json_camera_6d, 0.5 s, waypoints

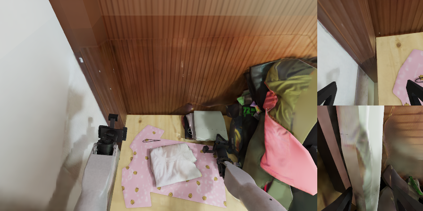R 370 206 982, 7 -65 76, 2 -76 -65, 53. L -232 122 835, -8 -23 97, 99 12 11, 89. Base. Camera 971, 0 -64 -77
{"right": {"position": [0.370, 0.206, 0.982], "rotation": [-0.997, -0.058, 0.042, 0.016, -0.760, -0.650], "gripper": 0.053}, "left": {"position": [-0.232, 0.122, 0.835], "rotation": [0.145, -0.965, -0.217, 0.986, 0.122, 0.115], "gripper": 0.089}, "base": [0.000, 0.000, 0.000]}

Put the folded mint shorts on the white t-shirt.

{"right": {"position": [0.369, 0.193, 0.972], "rotation": [-0.998, -0.050, 0.043, 0.010, -0.760, -0.650], "gripper": 0.000}, "left": {"position": [-0.232, 0.122, 0.835], "rotation": [0.145, -0.965, -0.217, 0.986, 0.122, 0.115], "gripper": 0.089}, "base": [0.000, 0.000, 0.000]}
